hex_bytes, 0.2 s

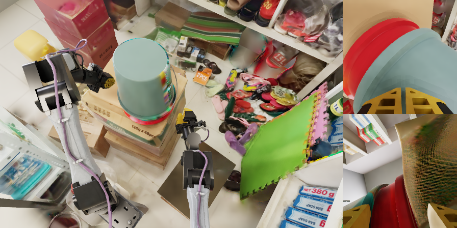R 58 919 436, -20 -1 98, -40 91 -8, 51. L -258 779 521, 67 69 28, 44 -67 59, 0. Camera 702, 0 91 42, 100 0 0

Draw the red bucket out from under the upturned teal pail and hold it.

8007FE80680080080076C800800800800800800FFF
